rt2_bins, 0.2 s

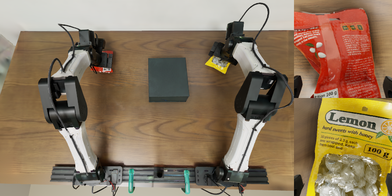R 560 -334 50, 39 -19 -90, -45 -89 -1, 89. L 530 280 51, 43 -3 -90, -7 -100 0, 89. Camera 68 35 794, 34 2 -94, 1 -100 -2

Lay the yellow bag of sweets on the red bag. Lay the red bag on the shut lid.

0 128 128 123 128 128 128 0 128 128 124 128 128 128 1
